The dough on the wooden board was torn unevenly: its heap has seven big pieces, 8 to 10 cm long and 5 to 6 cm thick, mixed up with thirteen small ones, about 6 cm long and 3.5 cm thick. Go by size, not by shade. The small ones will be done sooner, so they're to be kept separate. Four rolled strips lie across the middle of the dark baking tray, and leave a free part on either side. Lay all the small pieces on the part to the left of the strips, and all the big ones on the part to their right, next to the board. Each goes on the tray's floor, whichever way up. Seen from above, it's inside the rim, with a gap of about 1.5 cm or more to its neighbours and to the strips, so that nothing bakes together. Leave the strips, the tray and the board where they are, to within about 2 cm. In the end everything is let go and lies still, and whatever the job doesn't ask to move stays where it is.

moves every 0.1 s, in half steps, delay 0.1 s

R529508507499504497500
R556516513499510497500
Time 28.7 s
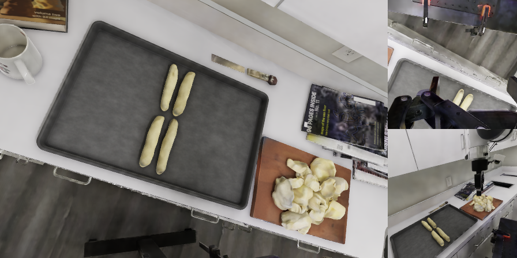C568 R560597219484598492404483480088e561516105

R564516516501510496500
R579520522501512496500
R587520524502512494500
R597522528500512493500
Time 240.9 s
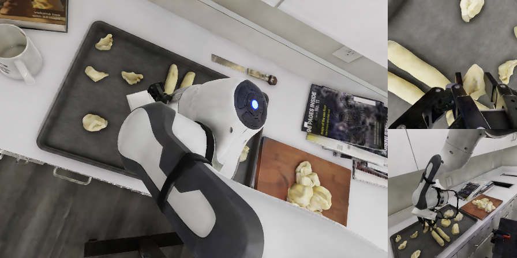C568 R515656300473595518465473590033e544523198

R444516537502518497490
R443526539502516497490
R443534542502518497490
R445536543502518497490
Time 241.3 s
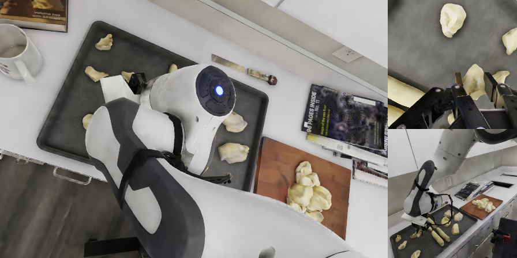C568 R505658304475595519473474593033e538527201

R451548542502514497490
R460552536502510497490
R472554532502508497490
R485542526504506498490
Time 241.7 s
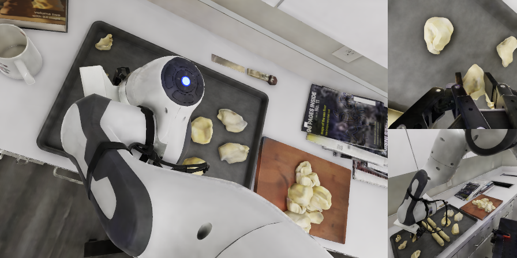C568 R497664308476595520477475594033e533533205

R493536522505506496490
R497530519504504498490
R497526515
R497524512
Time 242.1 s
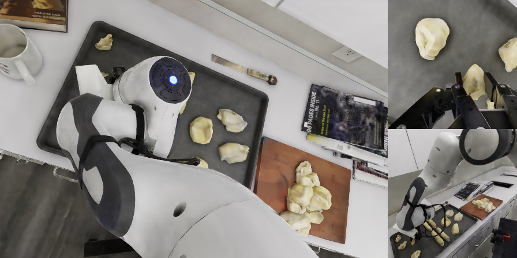C568 R496669311477595520478475594033e531537208

R498522511
R496522509
R496522509
R494520508
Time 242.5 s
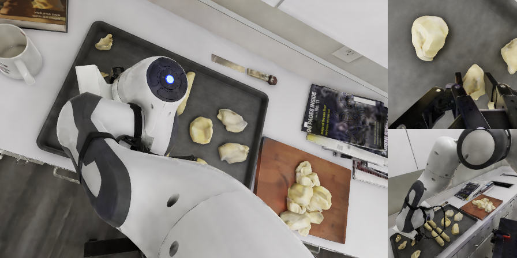C568 R496672312477595520478475594033e531539210

R496514507
R495510504
R495504504
R496502502
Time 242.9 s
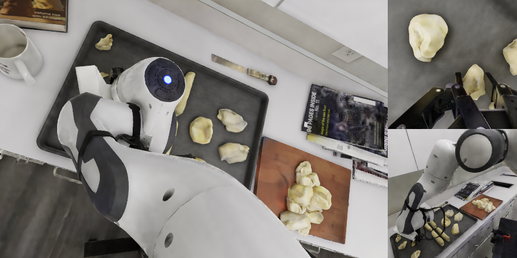C568 R496673312478595520478475594033e530541211

R496502502506502499515
R497502501506502499515
R497504498503502499515
R499504494500502500508
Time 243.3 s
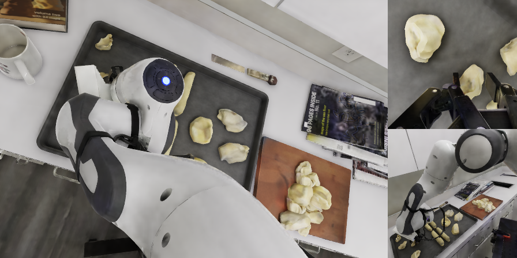C568 R495673313478595522479474594048e530541211

R502502494
R503500495
R503500495
R503500495
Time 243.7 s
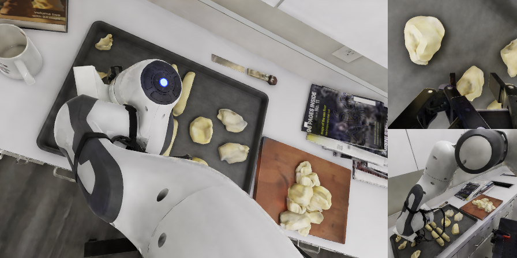C568 R495674313478595522479474594047e530541211

R502498497
R502498497
hold
hold
R501496498
R501496498
R501496498
R501496498
R501496498
R501496498
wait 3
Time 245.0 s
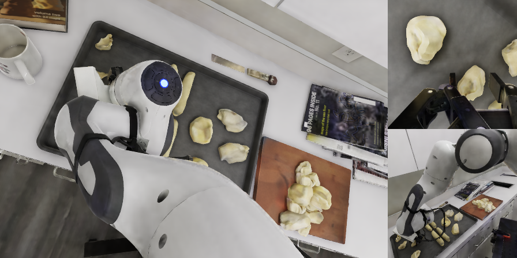C568 R495674312478595522479474594047e530540211

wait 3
R502486497
R506474494
R514446486
R524424478
R545422465500496500516
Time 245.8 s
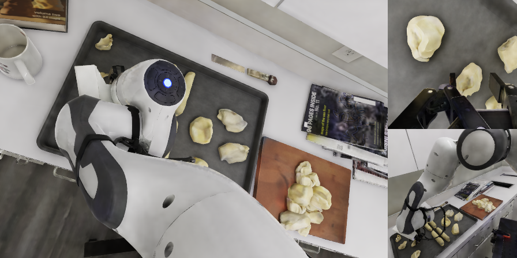C568 R497668312478595523480472594047e531537208

R561430452498492499516
R575442442498490499513
R557464451498490499500
R559476451498488499500
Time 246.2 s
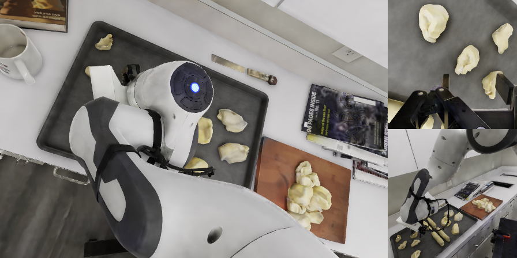C568 R507659308478595524480472594064e536529203

R559484451500486500500
R569486450500484500500
R557488461502486501500
R560486463504486501500
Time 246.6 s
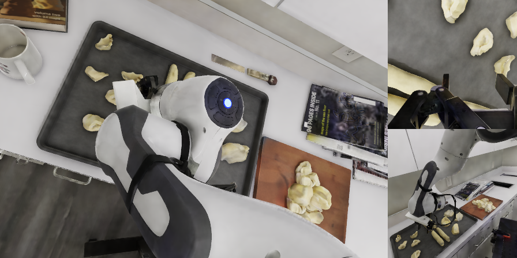C568 R517658301478595522476472593064e541524198

R562486462504486501500
R571486458506484499500
R558488467506486499500
R561486466506486499500
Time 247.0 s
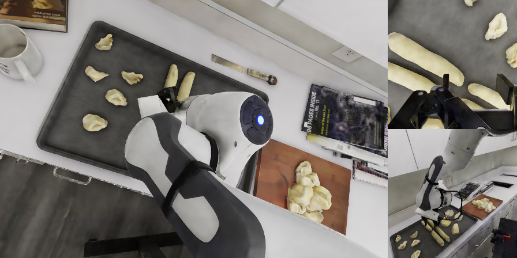C568 R527657295477595522472472592064e547520195

R564486466507486500500
R572486464507486500500
R558488471507488500500
R562486472506488499500
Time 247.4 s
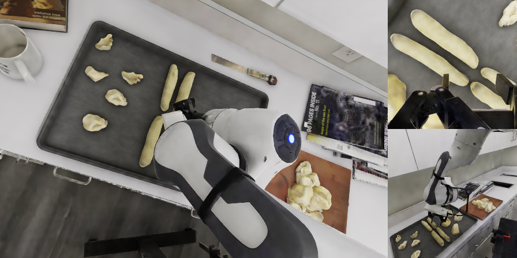C568 R538656290476594523468470590064e551517191

R563486467506486499500
R570486463506484499500
R556486470504486501500
R559484469504486501500
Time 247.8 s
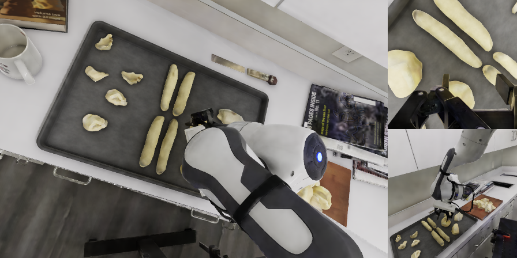C568 R549655285476594524464469588064e555515188

R560484468506486502500
R568484463505484503500
R552486469503486502500
R556484470503486502500
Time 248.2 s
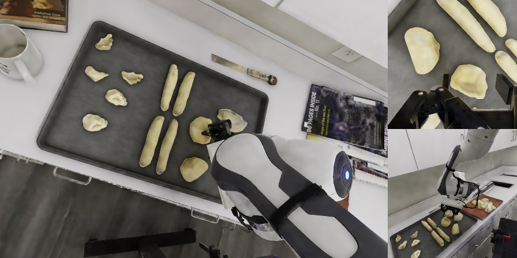C568 R560654279475594524461467586064e558513184

R559482469505486503500
R571482466506484502500
R558484474503486502500
R562484472503486502500
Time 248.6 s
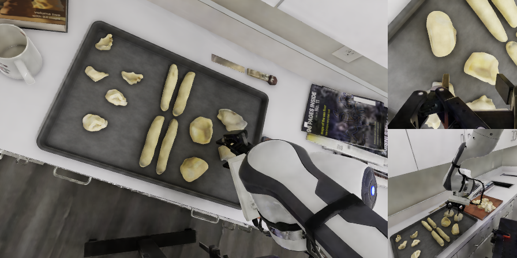C568 R570653274474593525457466584064e561511180

R565484471506486502500
R575484466506484502500
R561486473506486502500
R564484473506486502500
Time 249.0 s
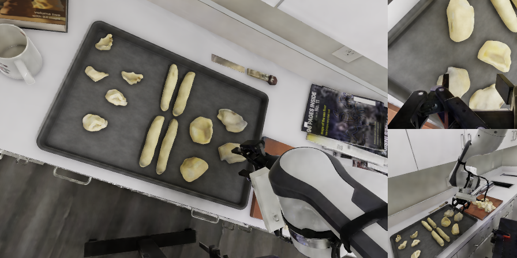C568 R580652269473593525454465581064e563510177

R565484471506486502500
R574484468506486502500
R560486475504488501500
R565484474504486501500
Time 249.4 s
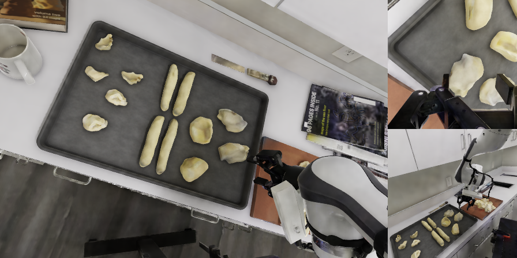C568 R591651264472592526451463579064e565510175

R569484472504484501500
R580484467504482501500
R568486473503486499500
R573486477504486501500
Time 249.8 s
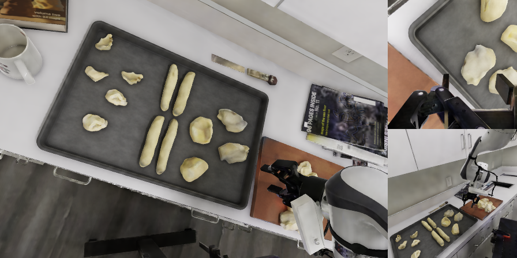C568 R600650258471592527449462577064e568509172

R578484477506484499500
R589484475506482499500
R574486482504484498500
R578486480504484498500
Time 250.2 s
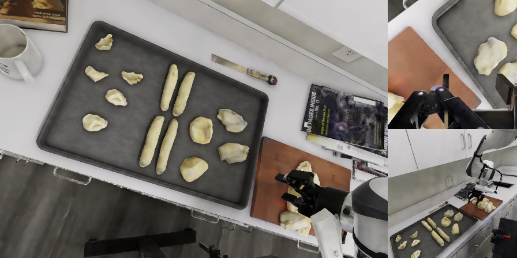C568 R610648252470591528446460574064e570509171

R581488479504484498500
R592488474503482499500
R580492481503484499500
R587496478503484499500
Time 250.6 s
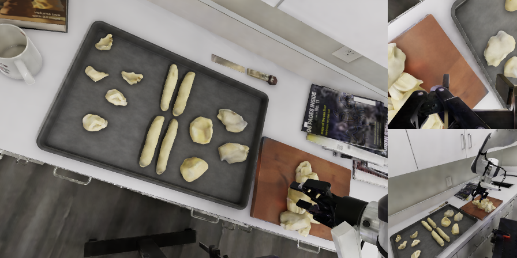C568 R620646247470591529442458570064e573509169

R590500476501484498500
R600500473501484498500
R585502480501486498500
R589502478501484498500
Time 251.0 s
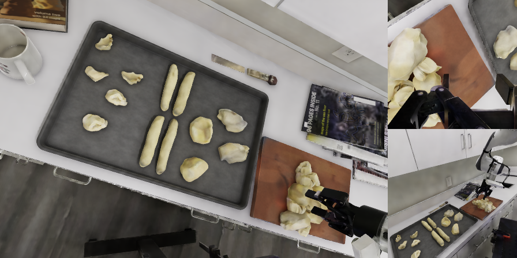C568 R630645242469590530440457568064e576510169

R588502477501484498500
R590502476501482498500
R587504478499484497500
R568506485498486499500
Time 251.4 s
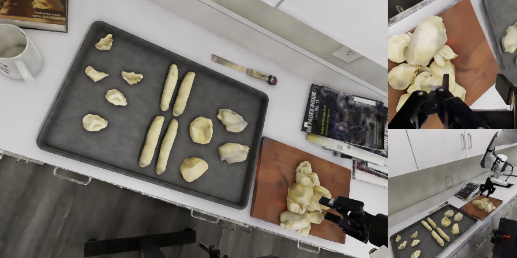C568 R640644238468590531437456564064e579511170

R558510488498486499500
R553512492498486499500
R552512491498488499500
R549512492498488499500
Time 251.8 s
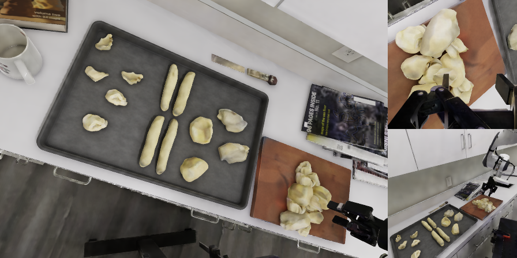C568 R645644236468589531436455562064e582513171

R546510492498488499500
R543510493498490499500
R542510494497490498500
R542510494497490498500
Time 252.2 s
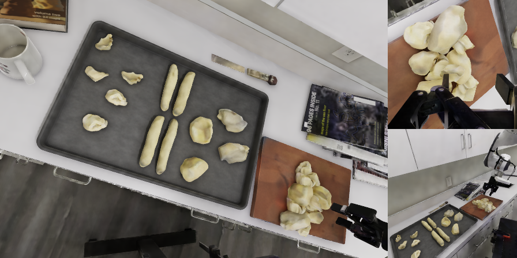C568 R648645235467589531435455562064e584514172

R538508494498490499500
R534508496498490499500
R528508497498490499500
R526506498498490499500
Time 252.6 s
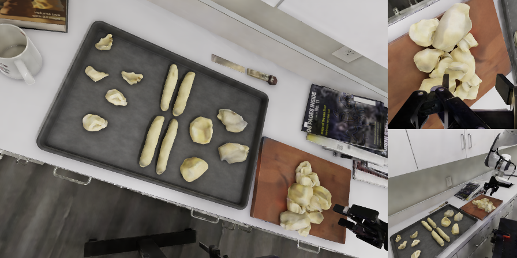C568 R650645234467589531435455561064e585514173

R523506501496490499500
R523506501496492499500
R522506500497494498500
R516506501
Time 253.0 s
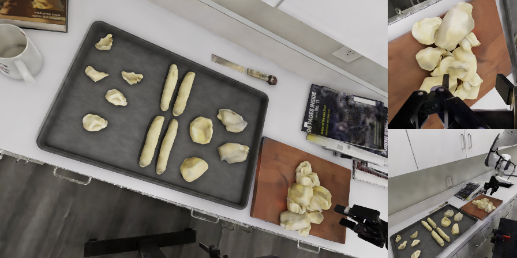C568 R652645234467590529433456560064e586515174

R508504498
hold
hold
R497496501
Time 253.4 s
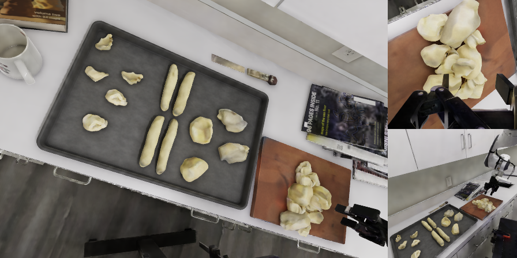C568 R653646234467590528432457559064e587516175

R497496501
R497496501
R497496501
R497496501
R497496501
R497496501
R497496501
R497496501
R496498499
R496498499
R496500499
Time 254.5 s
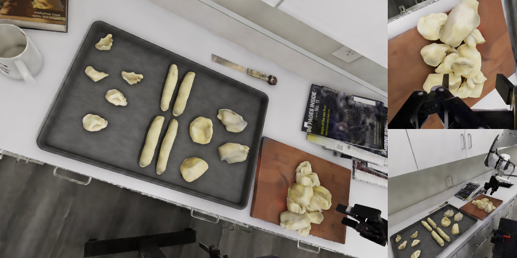C568 R653646234467590528432457559064e587516175

R496500499
R494502498
R494502498
R496500499
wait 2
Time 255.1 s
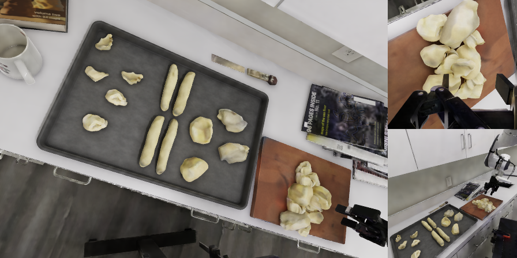C568 R653646234467590528432457559064e587516174

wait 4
R503512507497492505500
R503520514492482509500
R497542522491478511500
R499564531491478511500
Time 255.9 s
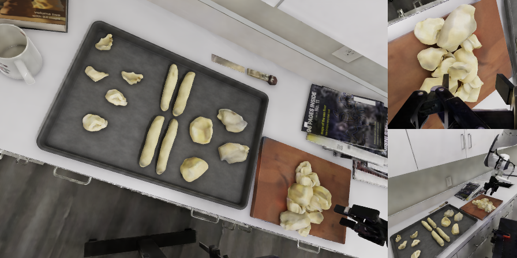C568 R651646234463589525430456556064e588517176

R494580530493484507500
R492588526495488504500
R494578523497492501500
R500566522
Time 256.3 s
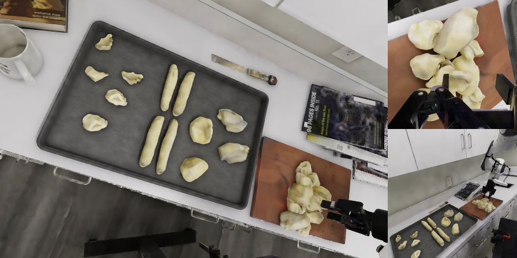C568 R646656237458589518429455554064e591521181

R506550523
R510540521
R512528518
R515522517
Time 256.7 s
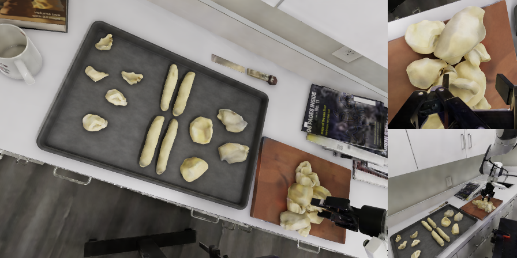C568 R645660238458589517428456554064e592523184

R515518517
R515518517
R515518517
R516518516
R513516513503498499460
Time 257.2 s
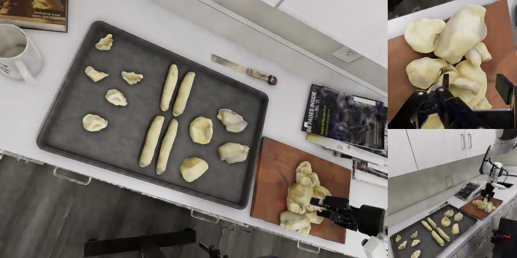C568 R645661238459589518428456554064e592524184

R511512509503498499460
R507508507502500501460
R504502505502500501460
R502498501502500501460
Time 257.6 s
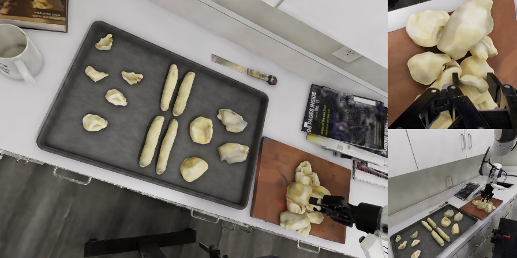C568 R647663240459589519428456553041e594525186

R498496499502500501460
R499496497500500500460
R498496496
R498496496
R498496496
R498496496
R503486495
R507476493
R515456488
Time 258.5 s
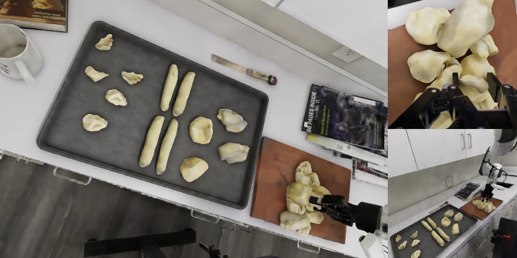C568 R647663240459589519428455553041e594525185

R523440484
R529420478
R533408472
R523428477
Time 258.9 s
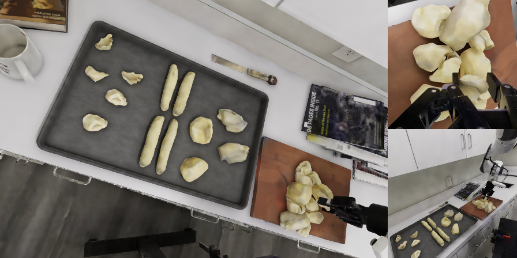C568 R652655239460589521427455551041e593523183

R511454481495502504490
R497478486492502504490
R492492487492502504490
R491496489491502503490
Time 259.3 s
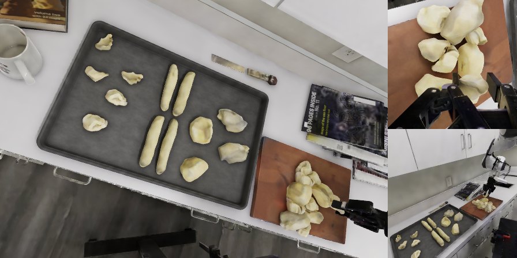C568 R654649238460589522427454550041e592521180

R492496490491502503490
R496496492493502503490
R498496496
hold
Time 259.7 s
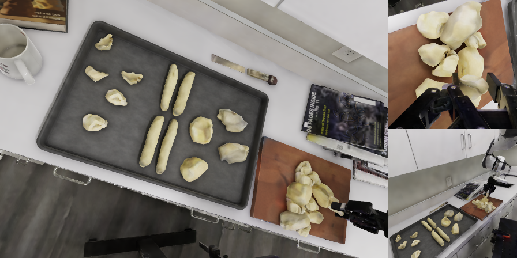C568 R653649237458589520428455553041e592521180

hold
hold
hold
hold
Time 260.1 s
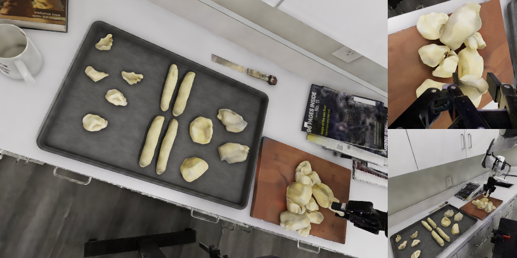C568 R653649237458589519428455553041e592521181

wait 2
R474502517502498497490
R449504533503496492490
R440504539504496491490
R426506547506496487490
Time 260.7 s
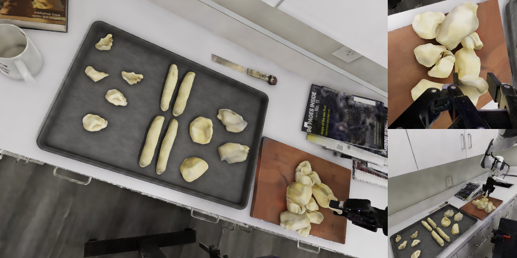C568 R649649240459589518426456551041e590520181

R420506548509498487490
R415506549510498485490
R433504535511500488490
R432504534509502487490
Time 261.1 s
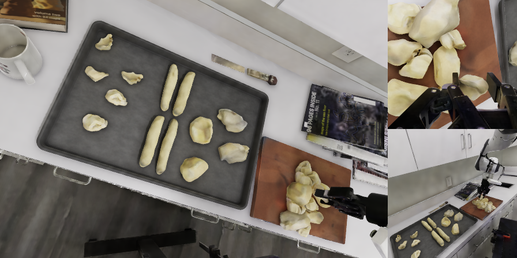C568 R638650248463591518422459547041e584518181

R430504537509502487490
R421504543510500485490
R433502535509500489490
R432502534508500488490
